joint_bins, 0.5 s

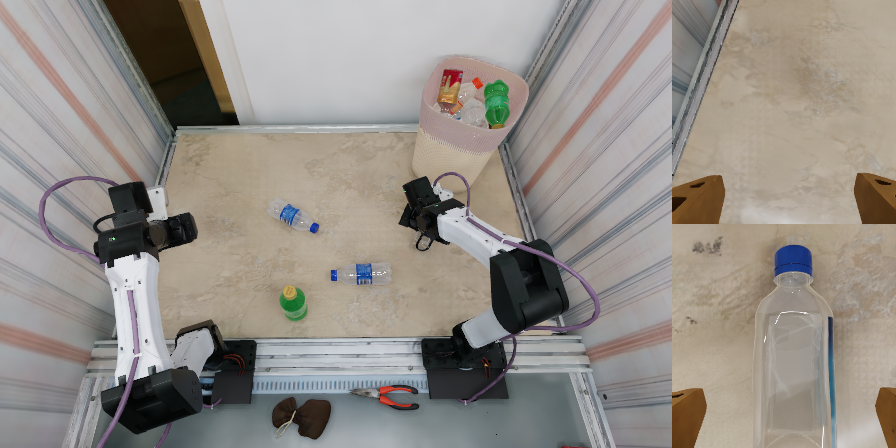R joints 21 88 52 -33 21 42, 327 -246 87, 45 -22 -87, -44 -90 0, 84. L joints 18 56 62 -63 1 -1, 231 377 238, 54 17 -83, 30 -95 0, 63. Camera -166 0 962, 49 0 -87, -1 -100 -1

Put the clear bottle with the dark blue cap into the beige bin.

123 148 119 152 126 123 229 128 128 128 128 128 128 176
